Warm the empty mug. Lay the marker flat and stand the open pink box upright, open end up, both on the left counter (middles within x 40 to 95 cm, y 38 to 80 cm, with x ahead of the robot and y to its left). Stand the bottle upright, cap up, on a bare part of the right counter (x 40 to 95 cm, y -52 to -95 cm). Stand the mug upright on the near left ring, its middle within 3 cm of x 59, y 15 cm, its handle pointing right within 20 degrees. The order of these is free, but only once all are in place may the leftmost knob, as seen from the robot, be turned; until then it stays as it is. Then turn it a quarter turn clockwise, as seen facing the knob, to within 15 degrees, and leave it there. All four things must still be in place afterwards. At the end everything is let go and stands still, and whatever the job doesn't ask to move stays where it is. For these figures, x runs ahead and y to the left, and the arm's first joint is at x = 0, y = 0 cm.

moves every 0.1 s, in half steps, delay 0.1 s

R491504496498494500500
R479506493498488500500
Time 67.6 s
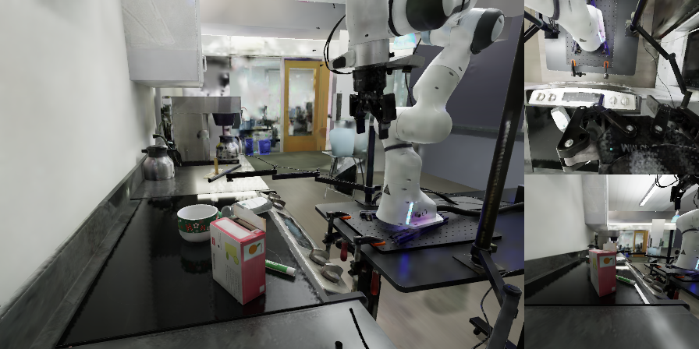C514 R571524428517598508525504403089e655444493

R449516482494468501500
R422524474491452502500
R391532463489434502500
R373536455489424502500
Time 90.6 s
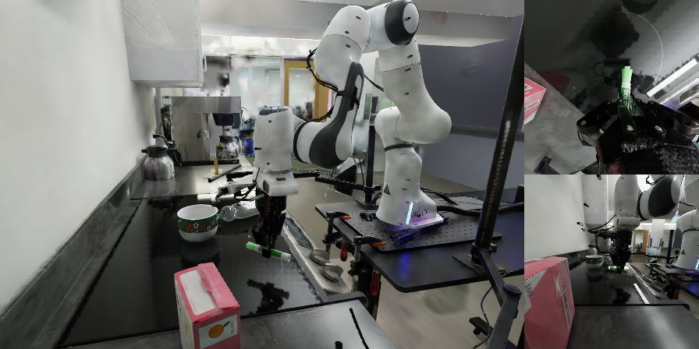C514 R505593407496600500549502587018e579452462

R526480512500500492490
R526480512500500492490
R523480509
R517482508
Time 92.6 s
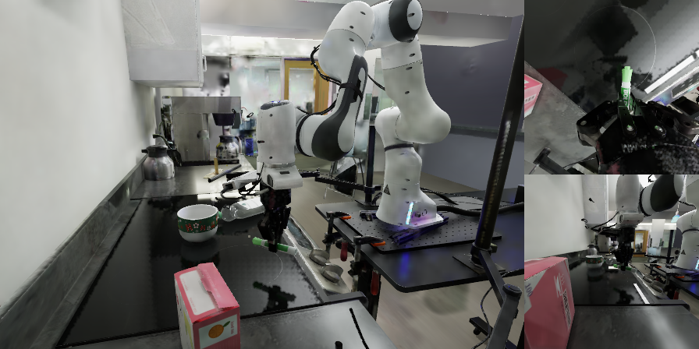C514 R510590408500600500549500587018e582450463

R540504367500524502490
R545504344500526502490
R547506334502528500490
R547508334504530501490
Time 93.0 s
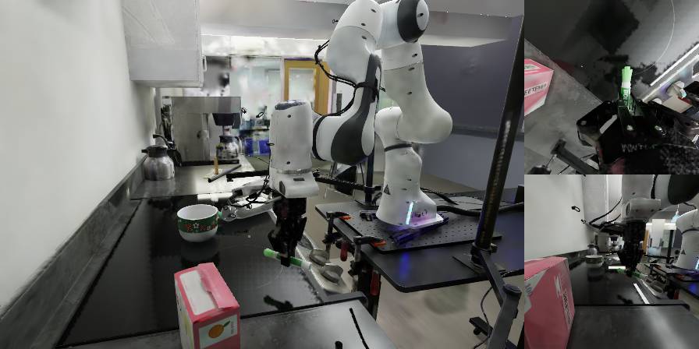C514 R518590390500600498558502582018e582452457

R540512339504530501490
R534516346506530501490
R522540374505526503490
R510562400505522503490
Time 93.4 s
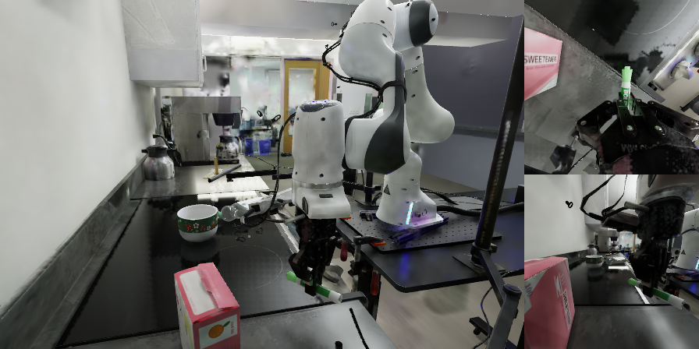C514 R528590366501600497568501573018e582457448

R495580439505514503490
R482586469507510506490
R474572486505506507490
R474554488502504509490
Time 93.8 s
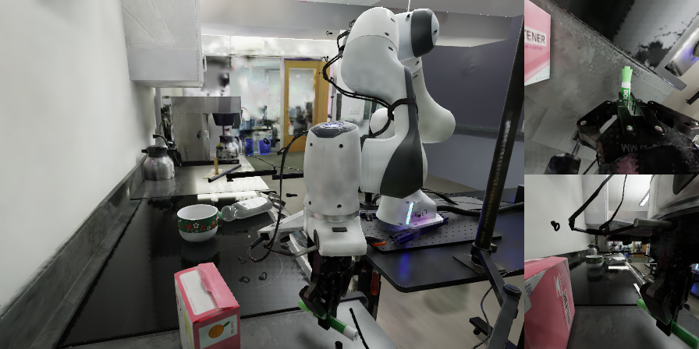C514 R531600357503600499573499569018e578464440

R476530487502502509490
R480512487502502509490
R480504487502502509490
R482502490502502509490
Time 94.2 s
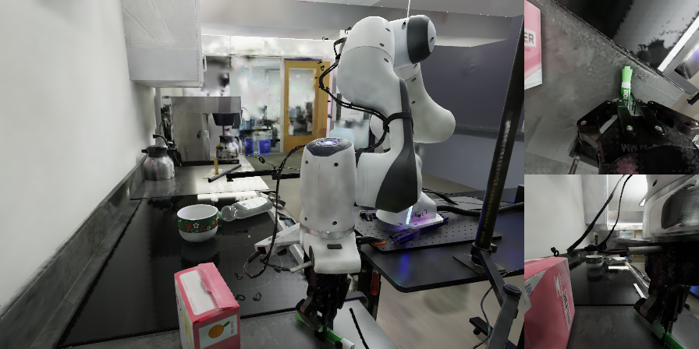C514 R530605357503600499573498568018e576468438

R483504492502502509490
R485504495502502509490
R489506493501502506490
R493504494
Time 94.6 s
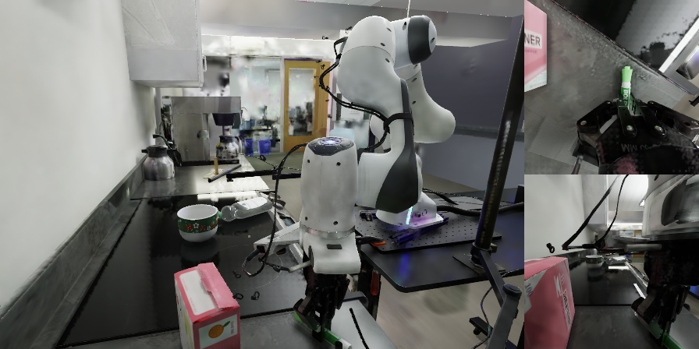C514 R529604356501600500574499568018e576468438

R495504495
R496502499
hold
hold
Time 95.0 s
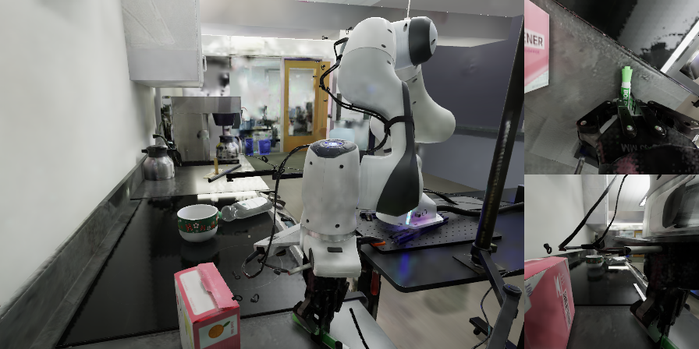C514 R528605355499600500574501567018e577469437

hold
hold
hold
R502496500500500500529
R502492500500500500529
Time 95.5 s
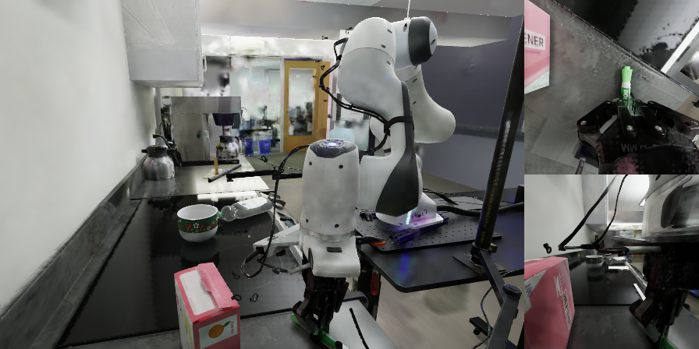C514 R528605355499600500574501567018e576469437

R502478500500500500528
R502466500500500500519
R500430510500504500509
R502398521502506498500
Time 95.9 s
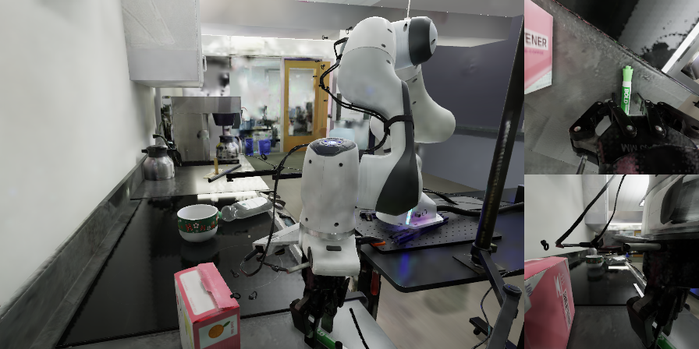C514 R527604355499600499574502567046e577468438

R497374559503522497500
R495364595503536495500
R490370635501548494540
R489382661501554494540
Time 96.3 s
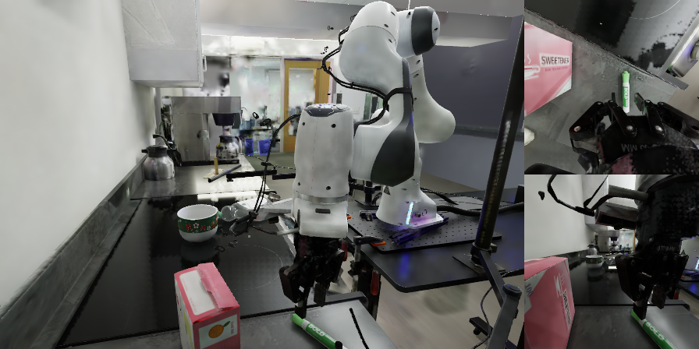C514 R522589359497600498581504559048e581461443

R485406679504558493539
R479426684504560493530
R476448683502558492521
R472464680499558494511
